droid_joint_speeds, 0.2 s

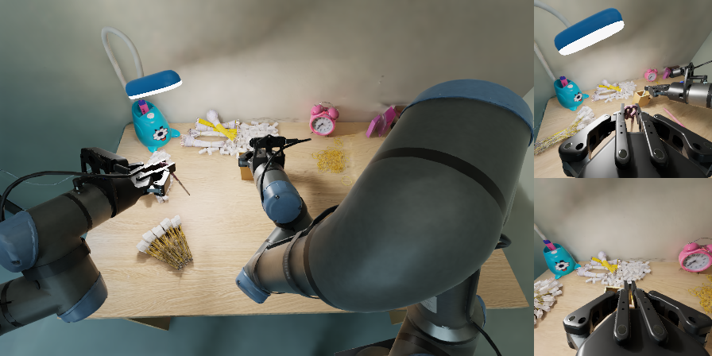R joints -49 -118 -132 33 56 28, 612 -144 132, 87 1 -49, -4 -99 -9, 8. L joints -78 -91 -141 12 46 22, 515 87 247, 68 -57 -46, -60 -79 11, 22. Camera 104 -62 775, 53 -12 -84, -20 -98 1

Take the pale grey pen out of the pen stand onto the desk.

[0.01, 0.02, 0.00, -0.02, -0.01, 0.01, 1.00, 0.00, 0.00, 0.00, 0.00, 0.00, 0.00, 1.00]
